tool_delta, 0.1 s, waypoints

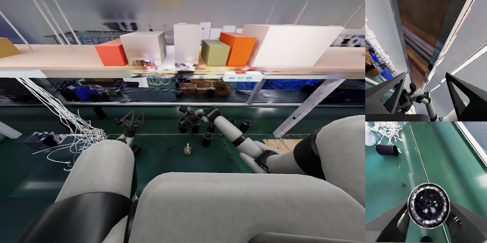R 6 499 482, -67 71 21, 29 -2 96, 60. L -240 365 427, 40 -68 61, -14 -70 -70, 89. Base. Camera 673, 1 71 71, 100 -1 0

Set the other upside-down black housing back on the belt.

R504580566466499536459 L500500500502500500501 B500500501
